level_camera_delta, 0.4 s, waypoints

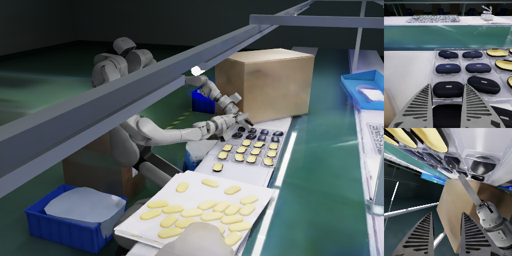R 271 660 2001, 68 0 73, -69 33 64, 64. L 342 768 2127, 74 62 -27, -34 0 -94, 74. Camera 803, 0 34 94, 100 0 0

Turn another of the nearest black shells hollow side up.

R500499499500500500502 L500508498499500500500
